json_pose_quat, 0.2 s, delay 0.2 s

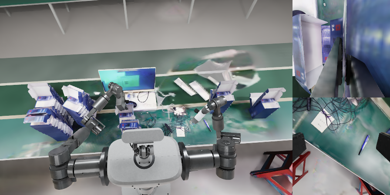R 391 -432 319, 21 0 -98, 63 -77 14, 94. L 573 136 208, -10 -25 -96, -99 1 10, 2. Camera -178 -5 1556, 53 -3 -85, -6 -100 -1
{"right": {"position": [0.391, -0.432, 0.319], "rotation": [0.037, 0.934, 0.341, 0.101], "gripper": 0.094}, "left": {"position": [0.573, 0.136, 0.208], "rotation": [0.126, 0.703, -0.698, 0.054], "gripper": 0.002}}

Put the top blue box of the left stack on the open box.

{"right": {"rotation": [0.037, 0.934, 0.341, 0.102], "gripper": 0.093}, "left": {"position": [0.591, 0.136, 0.195], "rotation": [0.100, 0.700, -0.702, 0.080], "gripper": 0.000}}
